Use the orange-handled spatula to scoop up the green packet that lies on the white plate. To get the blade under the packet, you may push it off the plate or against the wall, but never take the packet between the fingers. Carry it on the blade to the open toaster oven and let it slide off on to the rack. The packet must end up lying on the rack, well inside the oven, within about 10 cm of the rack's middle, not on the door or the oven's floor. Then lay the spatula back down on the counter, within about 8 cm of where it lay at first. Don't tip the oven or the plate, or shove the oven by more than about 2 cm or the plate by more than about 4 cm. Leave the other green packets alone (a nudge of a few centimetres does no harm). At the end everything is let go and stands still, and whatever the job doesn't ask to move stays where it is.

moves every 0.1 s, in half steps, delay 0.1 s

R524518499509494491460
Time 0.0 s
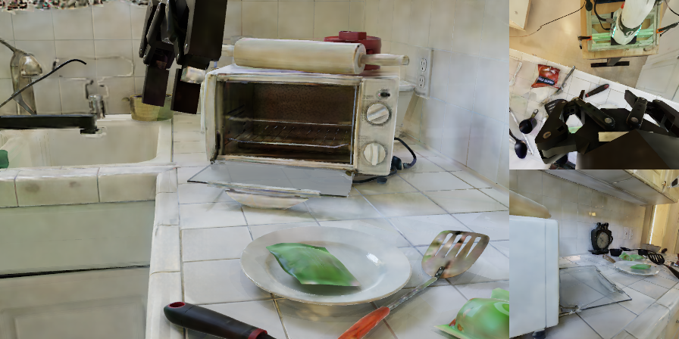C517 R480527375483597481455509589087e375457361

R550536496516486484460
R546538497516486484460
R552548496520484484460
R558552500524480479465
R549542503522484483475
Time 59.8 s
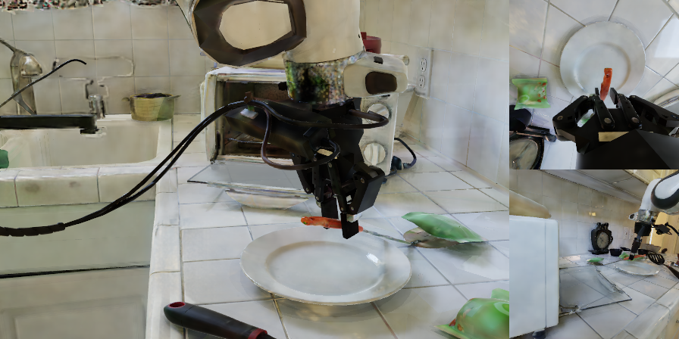C517 R529569411516598514442498581030e413459376

R540524520503500492500
R540522520503500492500
R538520518503500490500
R538516518503500490500
R530512513501500492500
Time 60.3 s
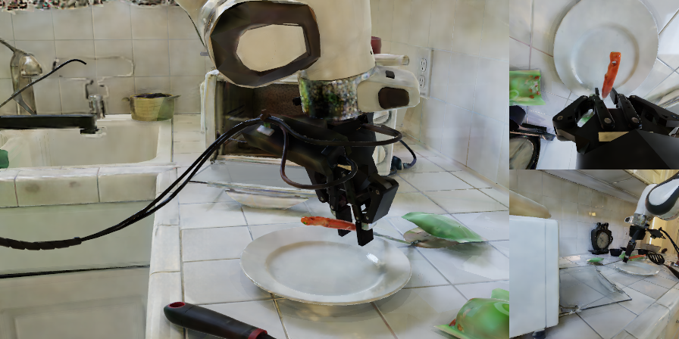C517 R534573415518597516441498581030e418461376

R525512511501500492500
R525510511501500492500
R525510511501500492500
R525510511501500492500
R526510513501500492500
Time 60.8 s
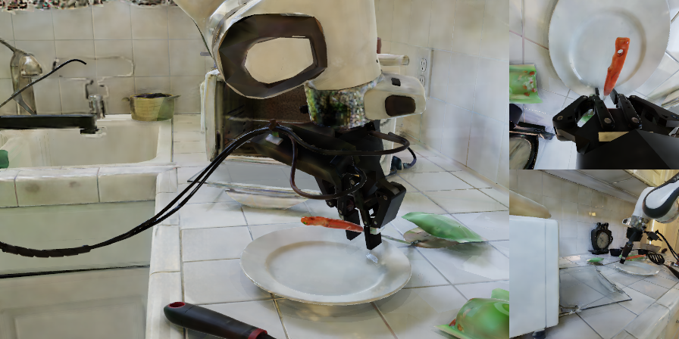C517 R537575416520596517441498581030e422462376

R523510511501500492500
R519508508499500494500
R515504504499500494500
R512502503499502494500
R512500503499502494500
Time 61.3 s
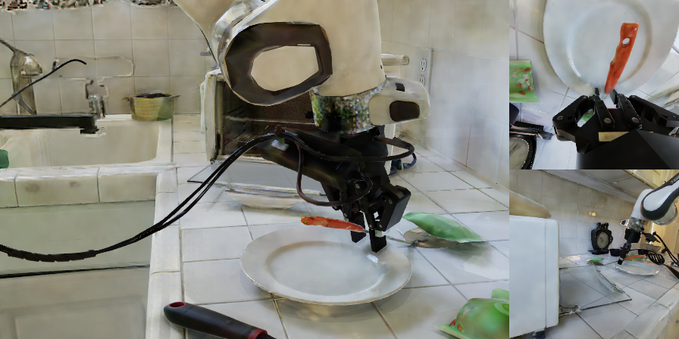C517 R539577418521596518441498581030e424463377

R510500503499502494500
R508502501
R504502500
hold
hold
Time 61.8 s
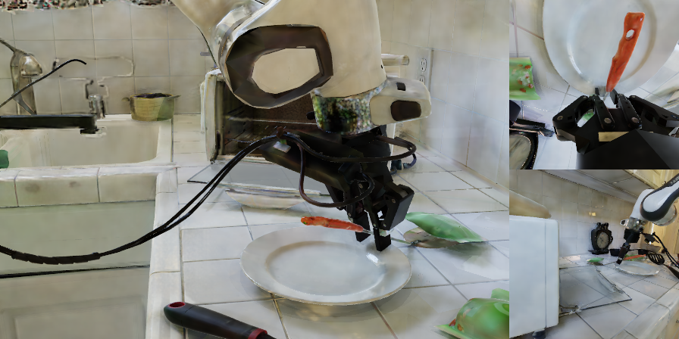C517 R541577418523596518441499581030e424463377

hold
hold
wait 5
R498500502
R499500506500502500500
R499500508
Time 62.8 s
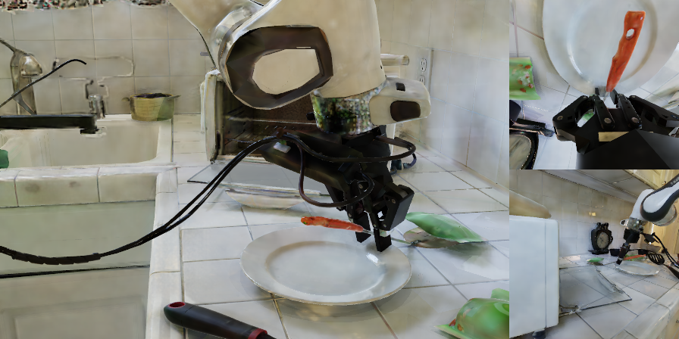C517 R541577418524596517442500581030e424463377

R499500506
R498500504500502500470
R500500502500500500470
R500500502500500500473
R500500502500500500484
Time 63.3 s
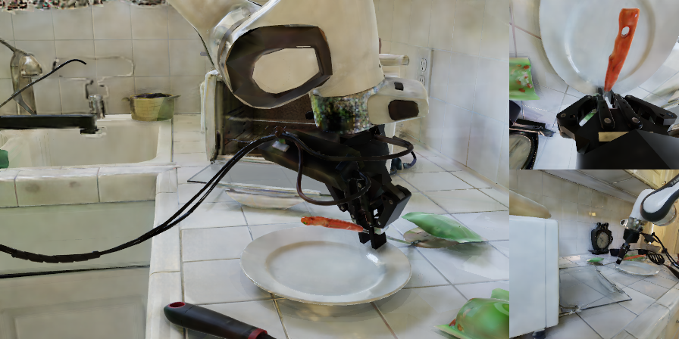C517 R540577419524596517442500582011e424463377

R500500502500500500494
R500500502500500500495
R500500502500500500495
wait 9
R498496496502500498495
R498490496503500494495
R494482497505500491495
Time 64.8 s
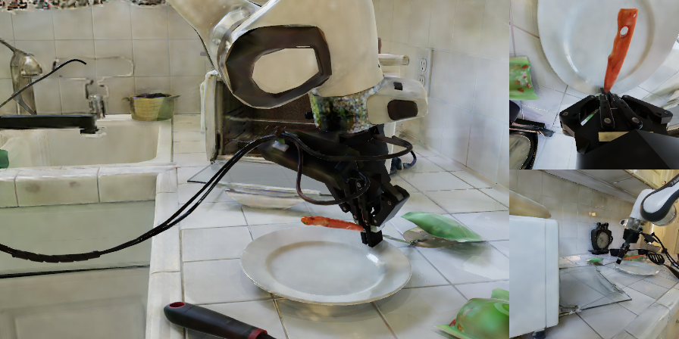C517 R540577419524596517442500582005e424463377

R487472495507498491495
R479460496509496491495
R475452497509496491495
R477458494507496493495
R481470494506496495495
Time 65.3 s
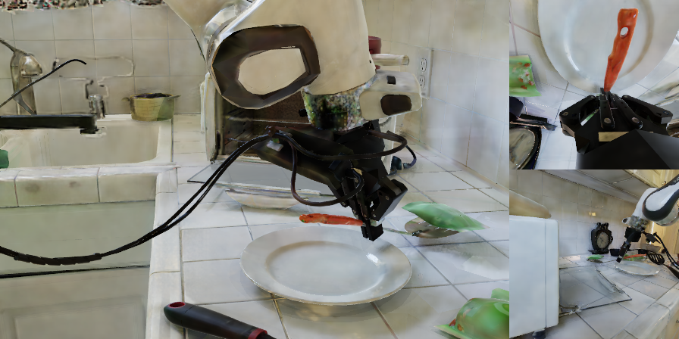C517 R540574419529594520443500582005e422462377

R485480494504496496495
R487488495
R490490497
R492488497
R494488497
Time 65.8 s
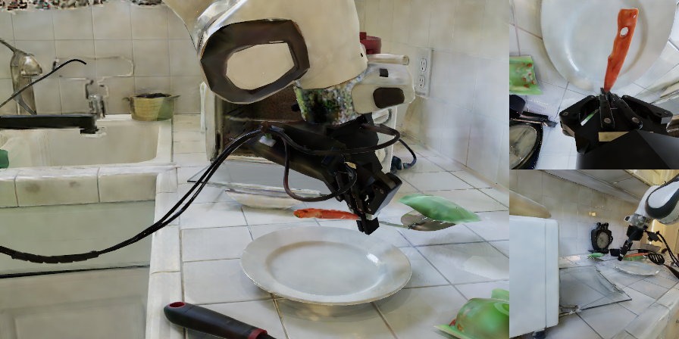C517 R539572419530593521442500582005e419461377

R496490496
R496494498
hold
hold
hold
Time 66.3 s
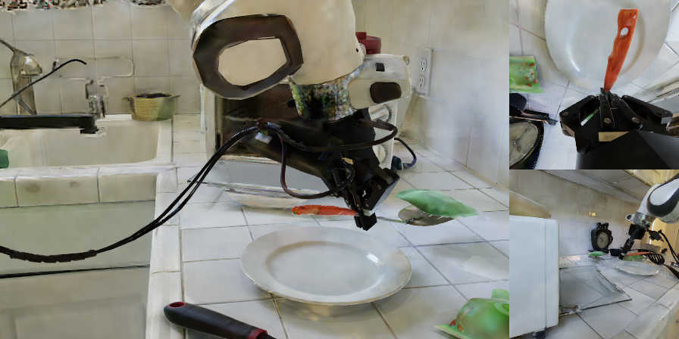C517 R538570419531593522441500581005e416460376

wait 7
R481486508500496502495
R459472515500492502495
R438458521500488502495
R418448525498486502495
R407448528498484502495
R403452531498482500495
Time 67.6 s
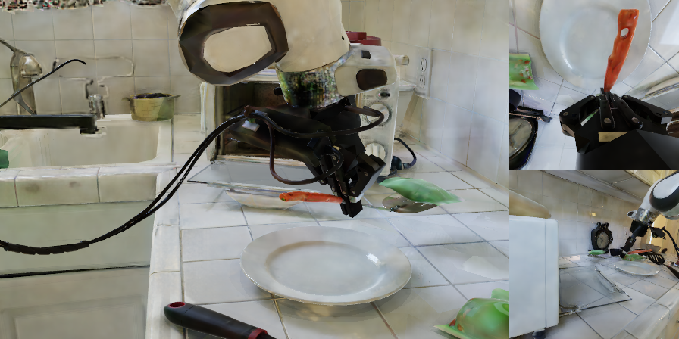C517 R532566422529592524437499578005e411458377

R399462537498480500495
R400470543498480502495
R401478549498480502495
R403482555498478502495
R430486538498484502495
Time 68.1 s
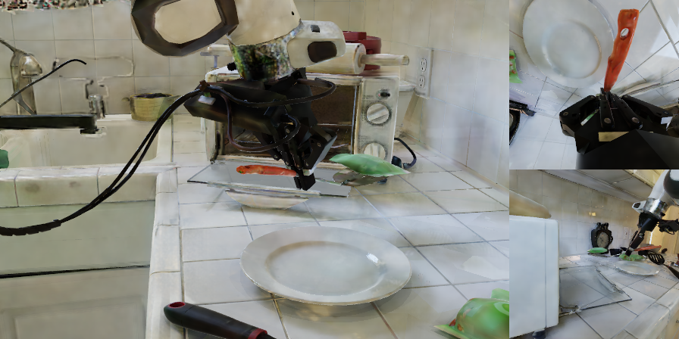C517 R517560431527592527428500570005e398456378

R430486540498484502495
R428486542498482502495
R441488535500486502495
R436488541500484502495
R429486546500482502495
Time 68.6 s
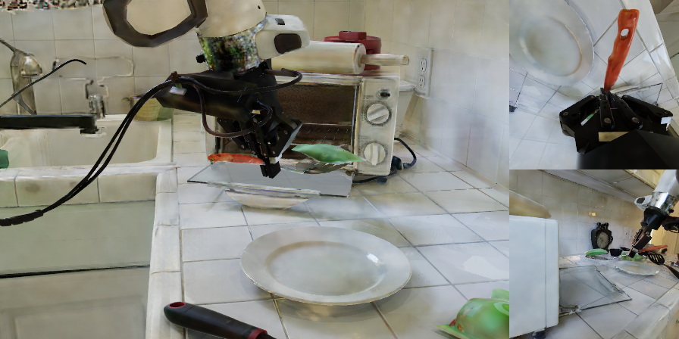C517 R506559439524593529422500562005e390455378

R442488537500486502495
R436486543498484500495
R433484550498482500495
R444486538500486502495
R449486548500486502495
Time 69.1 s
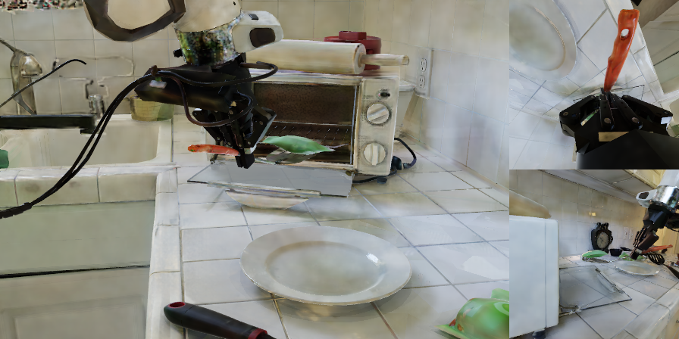C517 R497558448521593531416501555005e386455378

R454486555498484502495
R465486568498482502495
R477484581498482504495
R502482590498484504495
R525486596496488504495
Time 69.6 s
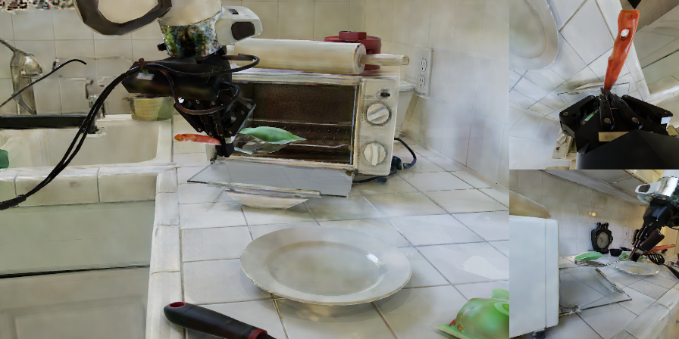C517 R490556458519593533411501546005e385456378

R530492573497492506495
R540496574495494507495
R547496577493496509495
R541496566493498507495
R544494574491498509495
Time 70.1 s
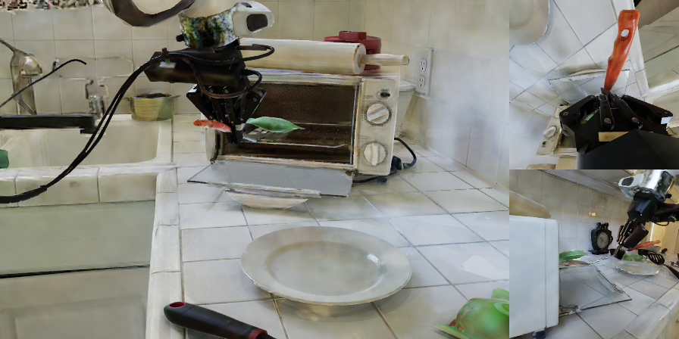C517 R494554471516593533409501541005e395456382

R547492577487498509495
R547488583483500510495
R550484589481502512495
R548484587479502512495
R548484585477504513495
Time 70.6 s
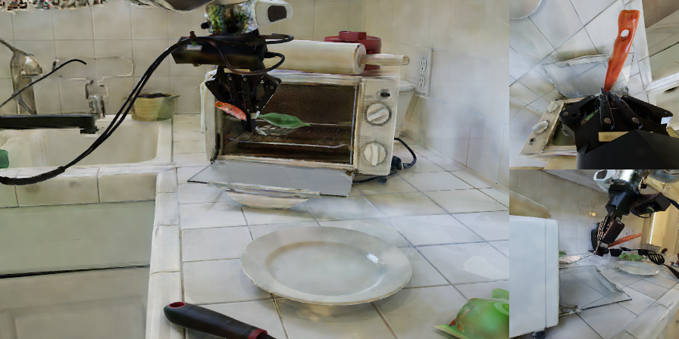C517 R499552484512596526408501538005e409459386

R544482570475504511495
R540480556471506511495
R537476542467506512495
R534472532465506510495
R532476521469506507495
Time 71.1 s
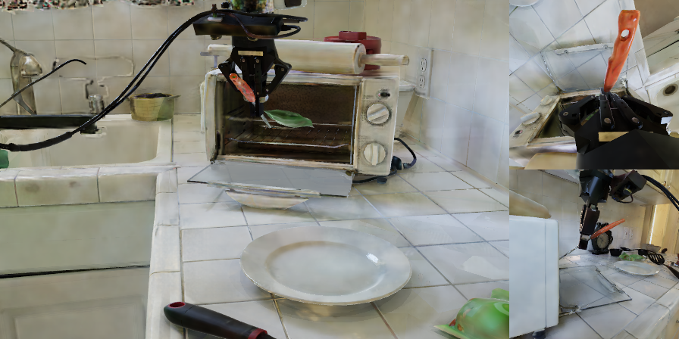C517 R502547494504599511407500537005e423466394

R530482513473506507495
R526490497478508504495
R521496490484508502495
R518500484488508499495
R514500478488508497495
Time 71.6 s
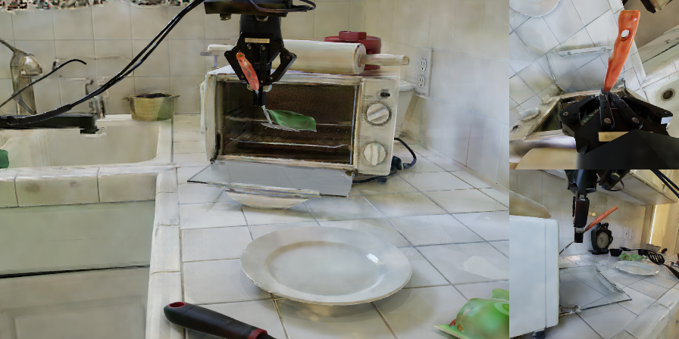C517 R503544495498600500407498537005e430473400

R509498475488506497495
R507498473488506497495
R509498475489506495495
R512496479489506495495
R512496479489506495495
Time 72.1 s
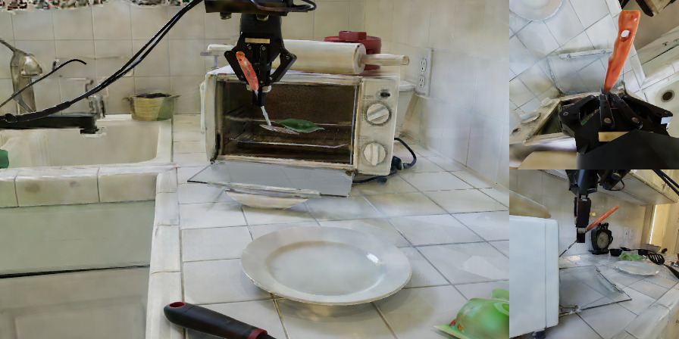C517 R503544494497600499407498537005e431473400

R512496479489506495495
R512496481491506495495
R512496481491506495495
R510498485491506495495
R505498491494504497495
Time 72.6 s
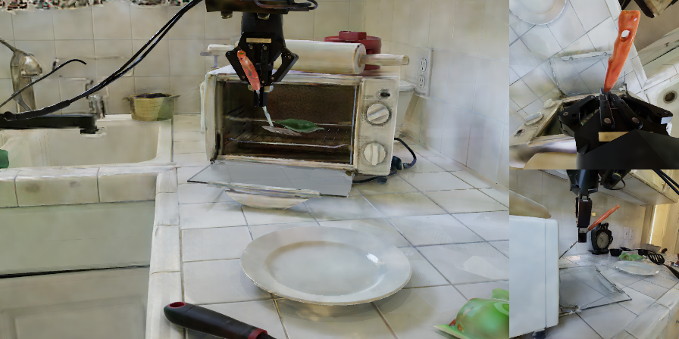C517 R504544492498600496408500538005e431473400

hold
hold
hold
hold
hold
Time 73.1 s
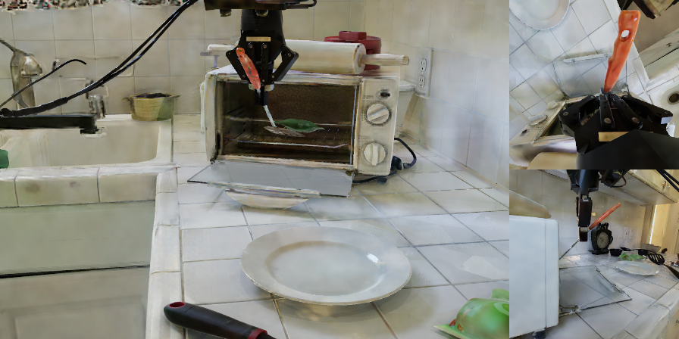C517 R504543491499600494408502539005e430472401

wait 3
R494494485502500500495
R486486467504500500495
R475482440508500499495
R463482418510500499495
R451486403514500498495
R444494396516500496495
R448502411514500496495
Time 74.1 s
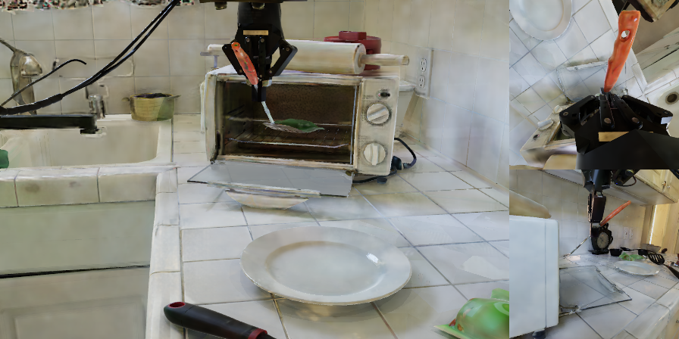C517 R502540482499600497409501541005e423467394

R448510409515502494495
R447514407517504492495
R449516405517504490495
R456518394519506488495
R462518392521510488495
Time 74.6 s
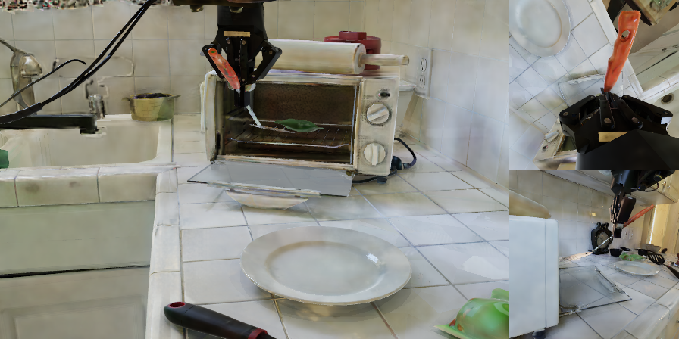C517 R495540468501600504410499543005e407458385

R470516413519508488495
R486518411519510488495
R502520411519510486495
R510520422517508486495
R525524421517510486495
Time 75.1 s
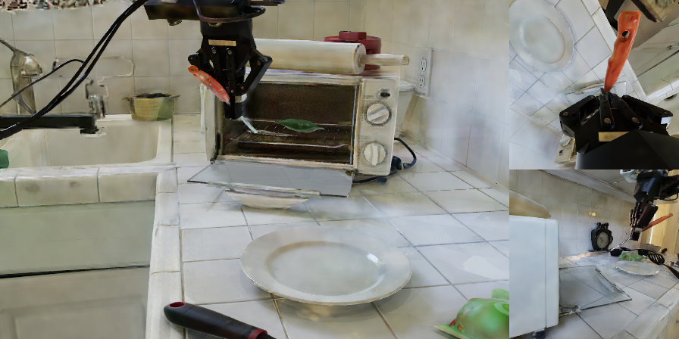C517 R494542453507599513413500549005e391455378

R536524424517510486495
R546524422517510486495
R534520442513508489495
R538518443513508489495
R544518445515508488495
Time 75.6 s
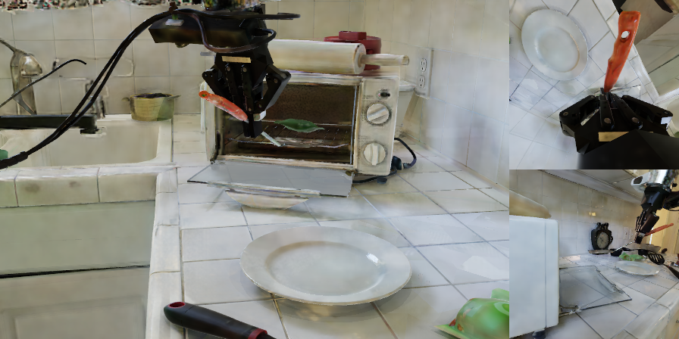C517 R501545439513597519416501555005e388455375

R548518442515508488495
R557522433515510488495
R563524433515510486495
R562526439513510487495
R566528438513510487495
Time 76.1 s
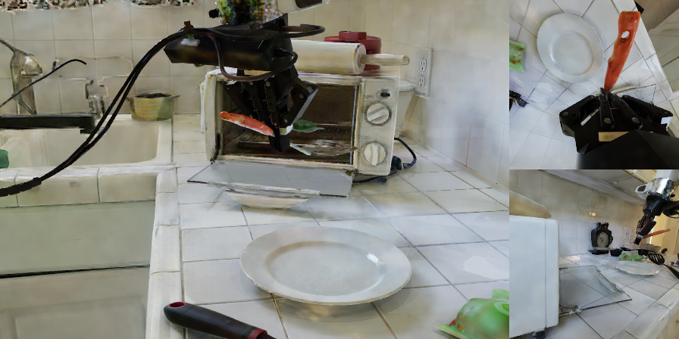C517 R511547428520595524420501560005e389455374

R568528438513510489495
R566526440513510489495
R570526438513510489495
R574526438513512487495
R572522442513510487495
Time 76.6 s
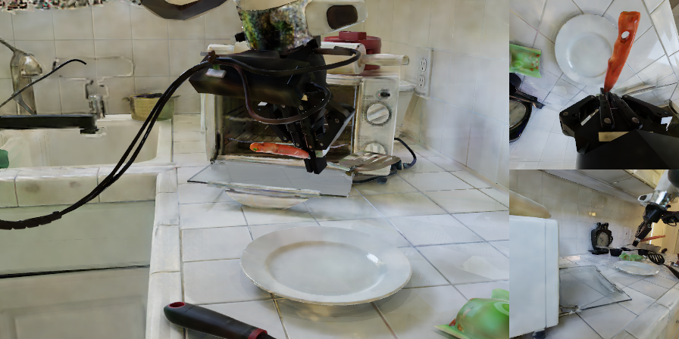C517 R522551417526592529424501565006e395455373

R576522441513510487495
R582522439513512487495
R580520441513512487495
R584522438511512487495
R586524438511512487495
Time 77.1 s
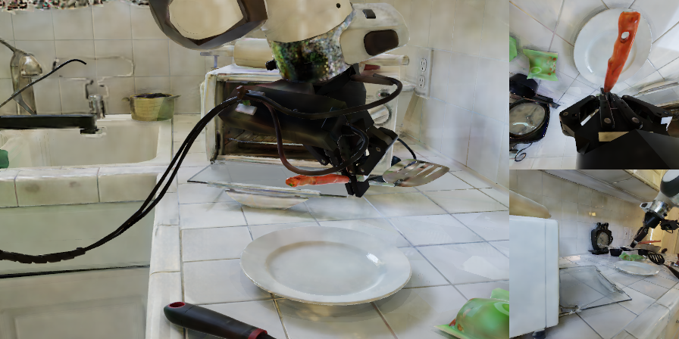C517 R533555406534588533429500571005e403456373

R584524440511510487495
R584532438511510487495
R584540436509512487495
R569536448507510489495
R559548455505508491495
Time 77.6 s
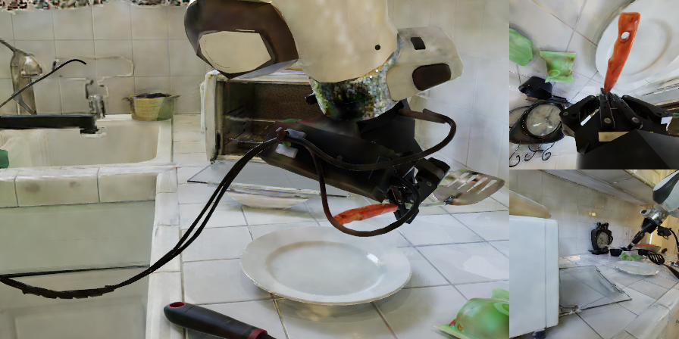C517 R546560397540584537434499575006e413459373

R552556462503506492495
R543566467501506492495
R533570472499504494495
R526566477499504494495
R520546482499504494495
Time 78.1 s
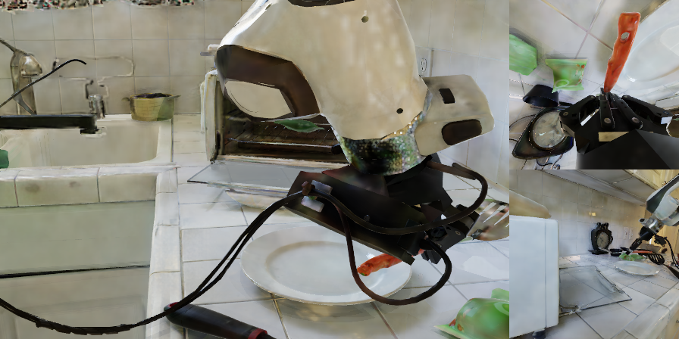C517 R552570392542582538436498576005e422462373

R516538484499504494495
R514530484499504494495
R512528485499504494495
R512526485499504494495
R510522485499502494495
